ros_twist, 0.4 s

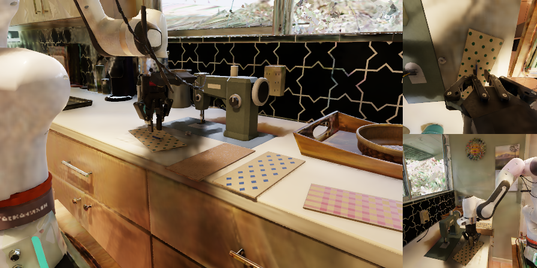R 422 191 43, -2 0 -100, -100 -3 2, 30. Camera -74 -563 293, 65 70 -29, 73 -68 0

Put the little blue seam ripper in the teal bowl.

twist: {linear: {x: -0.001, y: 0.001, z: 0.000}, angular: {x: 0.00, y: -0.01, z: 0.00}}
gripper: {position: 0.030}
